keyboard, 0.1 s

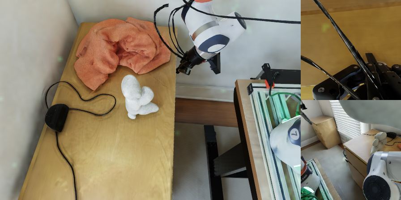R 124 736 531, -49 87 3, -18 -6 -98, 0. Camera 671, 0 89 46, 100 0 0

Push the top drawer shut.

> d8 r1 s1 x1
